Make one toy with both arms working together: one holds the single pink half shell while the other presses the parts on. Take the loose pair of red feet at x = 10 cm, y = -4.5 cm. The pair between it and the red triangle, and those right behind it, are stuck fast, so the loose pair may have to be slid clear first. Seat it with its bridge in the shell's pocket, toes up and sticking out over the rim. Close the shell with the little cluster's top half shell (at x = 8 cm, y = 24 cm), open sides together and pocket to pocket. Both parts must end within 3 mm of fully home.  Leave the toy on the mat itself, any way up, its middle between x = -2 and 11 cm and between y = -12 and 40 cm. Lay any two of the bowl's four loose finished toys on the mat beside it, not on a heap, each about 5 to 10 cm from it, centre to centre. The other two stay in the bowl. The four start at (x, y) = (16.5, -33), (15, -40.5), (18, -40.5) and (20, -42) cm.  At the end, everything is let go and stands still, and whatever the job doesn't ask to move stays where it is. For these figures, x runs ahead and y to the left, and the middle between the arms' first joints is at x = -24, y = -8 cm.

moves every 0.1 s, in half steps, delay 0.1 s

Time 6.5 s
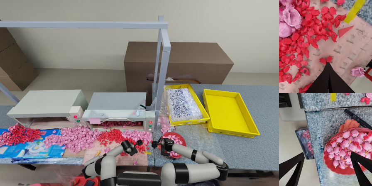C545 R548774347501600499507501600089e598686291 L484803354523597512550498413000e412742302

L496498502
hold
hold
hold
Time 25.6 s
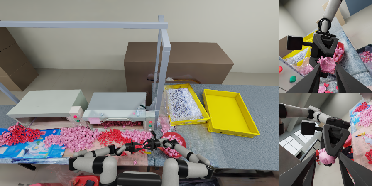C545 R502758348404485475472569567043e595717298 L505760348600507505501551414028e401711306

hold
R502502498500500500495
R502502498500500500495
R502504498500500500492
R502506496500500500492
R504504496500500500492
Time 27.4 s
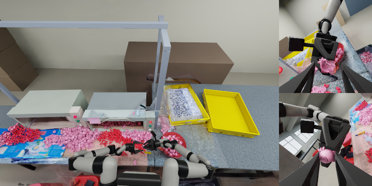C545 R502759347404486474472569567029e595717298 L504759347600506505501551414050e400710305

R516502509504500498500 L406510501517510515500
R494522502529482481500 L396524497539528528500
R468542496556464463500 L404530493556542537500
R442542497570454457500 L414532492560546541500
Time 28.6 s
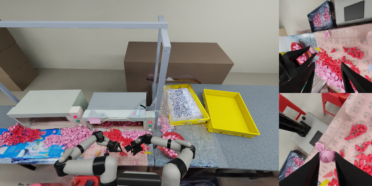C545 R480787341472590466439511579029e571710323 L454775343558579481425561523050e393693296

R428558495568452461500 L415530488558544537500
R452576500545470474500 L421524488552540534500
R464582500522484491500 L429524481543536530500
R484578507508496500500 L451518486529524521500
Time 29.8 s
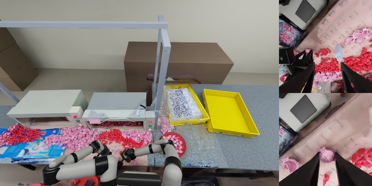C545 R469813340500600500421500561029e545718331 L433782341527596510432512573050e393677285

hold
hold
hold
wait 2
R500500500500502500515
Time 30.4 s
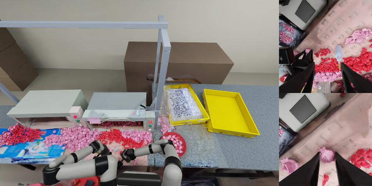C545 R469813340500600500421500561029e544718331 L432782341527596510432511573050e393677285

R500500500500502500515
R500500500500502500511
hold
R500488502
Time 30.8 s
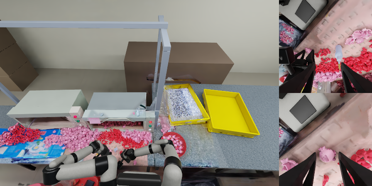C545 R469813340500600500421500561043e545718331 L433782341527596510432511573050e393677285

R500474502
R504444502498500502500
R508418506496502502500
R535408516481514525500
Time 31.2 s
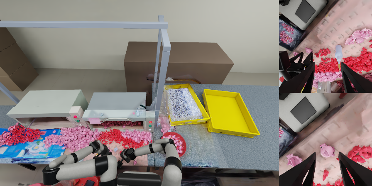C545 R468807339498600499420499561043e549715330 L433782340527596510432511573050e393677285

R557412519466526548500
R593432526457536558500 L518506495
R601448519451538560500 L538512492
R595448509447536567500 L585526480
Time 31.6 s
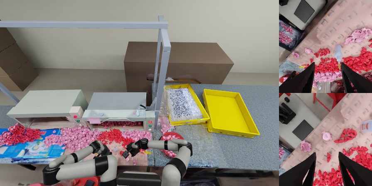C545 R478789343463591480433489574043e572709322 L434782340526596511432510573050e393678285

R591446512449536569500 L623536474
R589446514449536569500 L651542469498502494500
R593452516447536565500 L653542471
R589448514447534567500 L653542469
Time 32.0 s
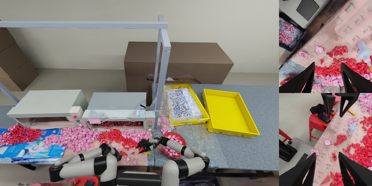C545 R494776346420550468459491591043e591712305 L455790336524596511432509573050e392693291

R587446514449532567500 L659540466498502494500
R579452512455530560500 L615546480498502494500e543596552
R571456511461526554500 L570554497e538564540
R548468508474518537500 L523540517
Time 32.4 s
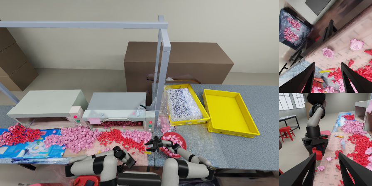C545 R509765349402499480480510597043e596717296 L481800328527596508433513573050e397715299

R532480506485512523500 L515520523
R516488503494504510500 L506510510
R508492504 L502506506e504498510
R504494502 L500502504e504494508
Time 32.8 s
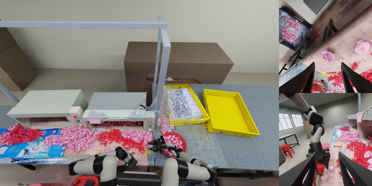C545 R514762350402484488485518597043e597718292 L483804330527596510433512573050e400719301

R504494504 L500498506
R502494502 L500498510
R504494504 L502498508
R502496502 L500498508
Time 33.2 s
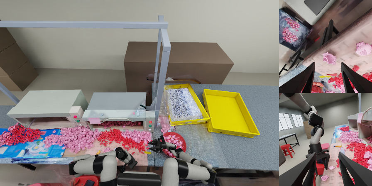C545 R514761350402483488485518597043e597718292 L483805330527596509433512573050e400718302

L500498506
L498500504
hold
hold
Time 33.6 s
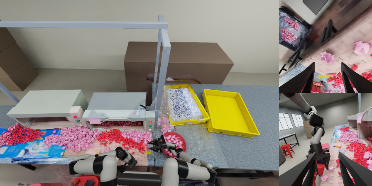C545 R515761350402483488485518597043e597718292 L483804331527596510433511573050e400718302

hold
L504504504
L508508508502498500500
L513520511
L517528513504498498500
L512532507e512514509
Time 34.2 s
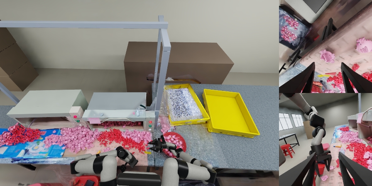C545 R515761350402483488485518597043e597718292 L485806333527595511432511573050e401720303

L510528500e512508509
L506520494
L504512500
L502506498
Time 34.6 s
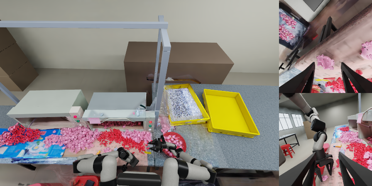C545 R515761350402483488485518597043e597718292 L486811335528595513431510572050e403723304

L502504494
L502502494
L502504494
L500504494
L500502494
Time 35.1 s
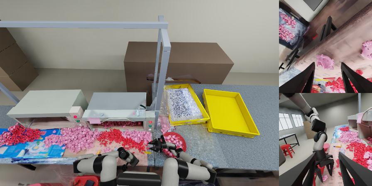C545 R515761350402483488485518597043e597718292 L487811335528595513432510572050e404723305

L500502494
L500502494
L498502496
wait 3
L500500496
L498500496
L496502492
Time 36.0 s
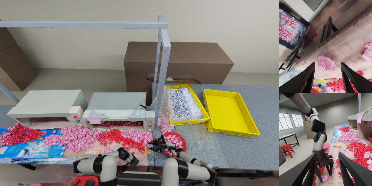C545 R515761350402483488485518597043e597718292 L487812334528595513432510572050e404723304

L494502490
L498500490
L500498496
Le500488506
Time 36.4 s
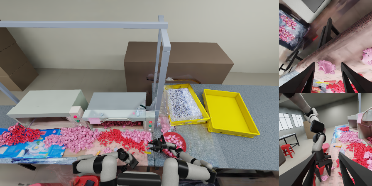C545 R515761350402483488485518597043e597718292 L485812333527595513432510572050e403722304

Le500488506
L498496504
L496498506
L498498506
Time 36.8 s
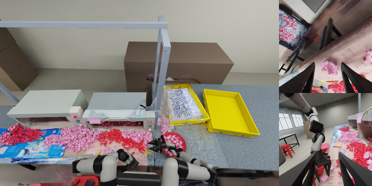C545 R515761350402483488485518597043e597718292 L486812331528595512432510573051e403722304

L500498504
hold
hold
hold
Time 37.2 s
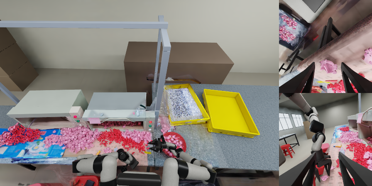C545 R515761350402483488485518597043e597718292 L486812332528595513432510573051e403721304

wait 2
R494498498 L500500500500500500495
R488498499 L500500500500502500495
R476496495 L500500500500502500492
R466494494 L500500500500500500492
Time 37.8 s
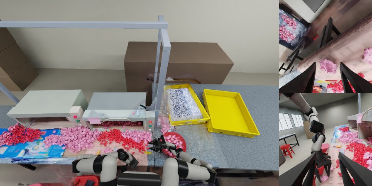C545 R514761350402483488485517597043e597718292 L486812332528595512432511573045e403721304

R467494490 L500500500500500502492
R478496493500496500500 L498502500500500502492
R488500497 L500500500500500500492
R492502496 L498500500502500500492e502490506
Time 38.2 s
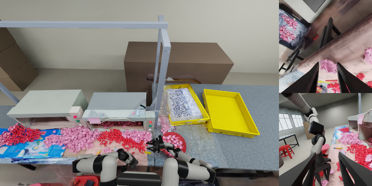C545 R510760349402483488485517597043e596719293 L486812332528595512432511573033e403721305

R496502496 L496488498500500500492e496478506
R496502496 L490474498500500502492
R496502498 L488438499494494492495
R498502498 L488412493485488485495
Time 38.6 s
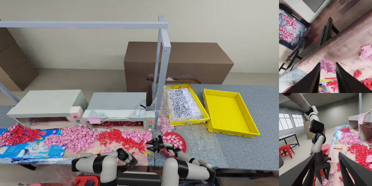C545 R510760349402483487484517597043e596719293 L485808332528595511432512572029e402717305

L498404510472472465506
L511410529464460450500
L517416529457456444500e487448487
L515424525453456446500e492460492
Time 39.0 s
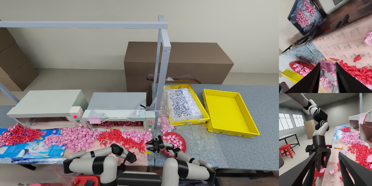C545 R509760349402483487484517597043e596719293 L487790334552585500427545551029e397705301

L514422533455456446500
L518420533455456444500
L518422533455456446500
L517426527453456446500
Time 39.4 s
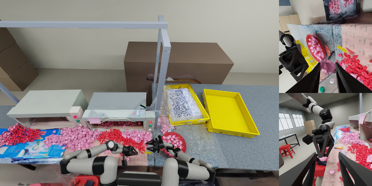C545 R509760349402483487484517597043e596719293 L491773339582558496443582509029e396700300

L517426529455454444500
L518426533455454444500
L535456524466468462500
L555482517481482479500
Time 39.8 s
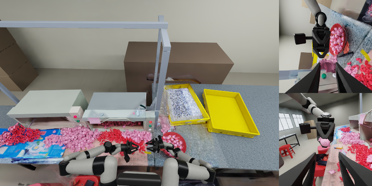C545 R509760349402483487484517597043e596719293 L495759346596525511479593470029e395702298

L554498503491494488500e506556506
L542504496496500494500e504548500
L518508495
L508506496
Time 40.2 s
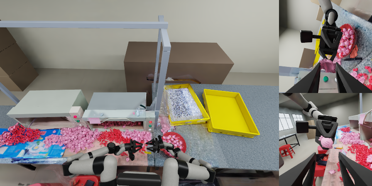C545 R509760349402483487484517597043e596719293 L503757348597518514488593464029e396709299

L502504498
L502504498
L500506498
L502504498
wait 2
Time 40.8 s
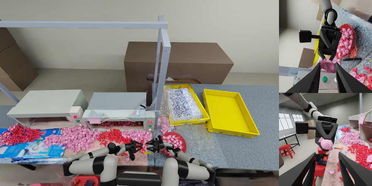C545 R509760349402483487484517597043e596719293 L503758348597518515488593464029e396710299

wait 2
R494498498
R488496499
R478492495500496500500
R470490495
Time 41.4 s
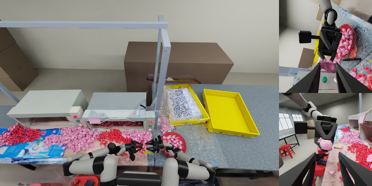C545 R508760349402484487484518597043e596719293 L504758348597519515488592464029e396710299

R472490495
R476492495
R484494497
R488494499
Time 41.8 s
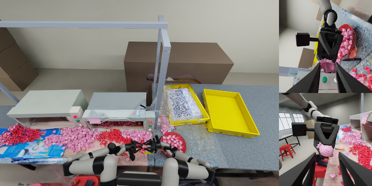C545 R503759348402484486483518597043e595720294 L504758348597519515488592464029e396710299

R494496498
R496496498
R498496498
hold
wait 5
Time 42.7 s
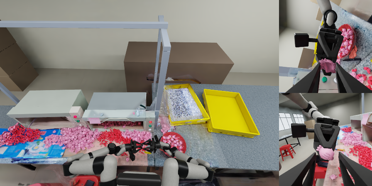C545 R502758348402483486483518597043e595720295 L504758348597519515488592464029e396710299

R500500500500500500495
R500500500498500500495
R500500500500500500492
R500500500500500500492
R500500502500500500492
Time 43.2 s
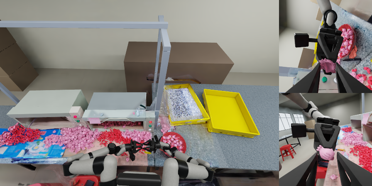C545 R502758348402483485482518597034e595720295 L504758348597519515488592464029e396710299

R500500502500500500492
R502500502500500500492
R502500500500500500492
R502500500500500500495
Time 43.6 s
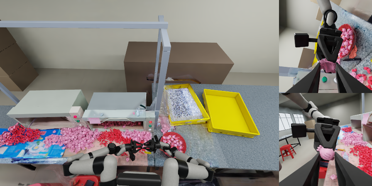C545 R502758348402483485482518597027e595720295 L504758348597519515488592464029e396710299

R500500500500500500495 L498500500500500500524
R500500500500500500506 L500500500500500500524
L500500500500500500517
hold
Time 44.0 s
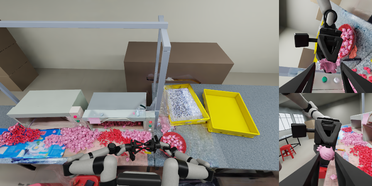C545 R502758348402483485482518597027e595720295 L504758348597519515488592464050e396710299

L484496499
L470492497
L442506501497496520500
L422518508494492538500
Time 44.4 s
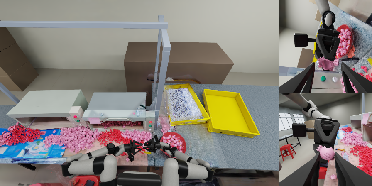C545 R502758348402483485482518597027e595720295 L500758346597521514486592462051e395707298

L435548513489488567500
L457572520484484583500
L475574515480484585500
L475572517482484585500
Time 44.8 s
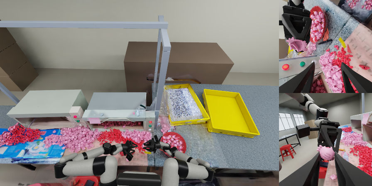C545 R502758348402483485482518597027e595720295 L489771348574565517449570450051e394696295

L479572515480486583500
L485568515482488583500
L489574519484490577500e563560593
L491584518485490569500e581562598
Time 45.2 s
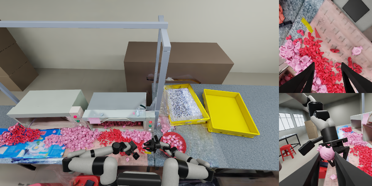C545 R502758348402483485482518597027e595720295 L483788349522597508427522436051e399703304

L495574520494494540500
L511558516501500512500
L504544506
L498538502
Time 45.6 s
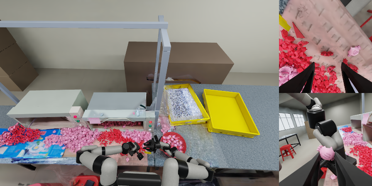C545 R502758348402483485482518597027e595720295 L482801350496600502426499433051e409712315

L504514506
L502504508
L500500508
L500500508
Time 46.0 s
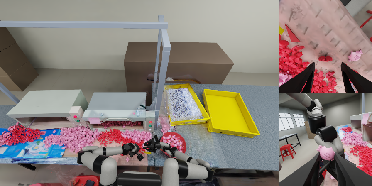C545 R502758348402483485482518597027e595720295 L482804350496600501426498433051e410714315

L500502508
L500500508
L498502506
L498500504
hold
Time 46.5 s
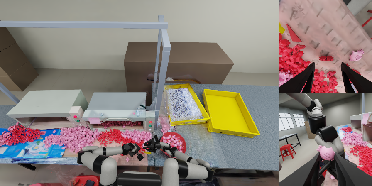C545 R502758348402483485482518597027e595720295 L482805350496600502426499433051e410714315

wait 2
L500506504
L500512504
L498524506502502502500
L502532504
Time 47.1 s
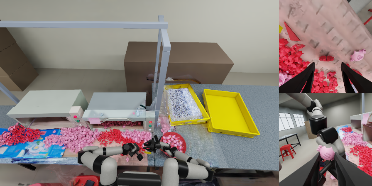C545 R502758348402483485482518597027e595720295 L481806351496600503426499433051e410715316

L502530504
L504526500
L504516502
L504510502
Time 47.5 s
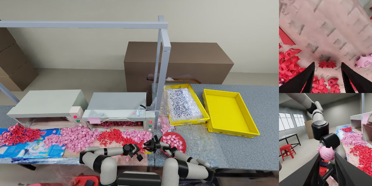C545 R502758348402483485482518597027e595720295 L481812352495600503425499434051e411718316

L504504502
L502500504
L502500504
L502498504
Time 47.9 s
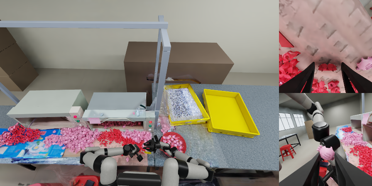C545 R502758348402483485482518597027e595720295 L481813352495600503425499434051e412719316

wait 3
L502500498
L502500496
L502500492
L502502490
L502502492498502500500
L504502490
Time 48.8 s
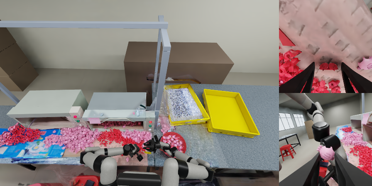C545 R502758348402483485482518597027e595720295 L481813352495600504426499433051e412719316

L502502490
L500502492
L500502492
L500502492
L500502492
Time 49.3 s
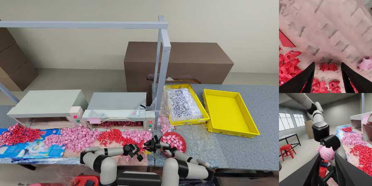C545 R502758348402483485482518597027e595720295 L481813352495600504425499434051e412719316

L500500494
hold
hold
hold
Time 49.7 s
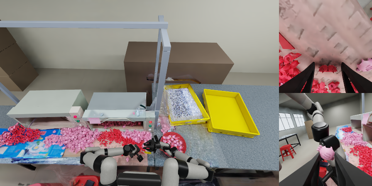C545 R502758348402483485482518597027e595720295 L482813351496600503425499434051e412719316

hold
R500500500510502502500 L500500500500500500495
R500500502518504503500 L500500500500500500495
R502504504538508506500 L500500500500500502492
R504508504554512507500 L500500500500500502492
R502510502561516509500 L498500502500500500492
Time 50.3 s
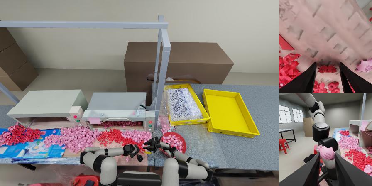C545 R502757348403483485485497599027e594723294 L482813351496600503425499434043e412719316

R502508502563516511500 L498498504500500500492
R502508502557514509500 L498498504502500500492
R500508502548512508500 L500500502500500500492
R500506500532508506500 L498486504502498500492
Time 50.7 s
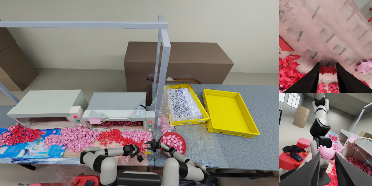C545 R503758348402484487495455589027e591731294 L482813351496600503424499434032e412719316

R500506502520506505500 L496474504502498500495
R502506502510504502500 L496440508500496496495
R502504502 L490418508498492494506
L498396508490478466500
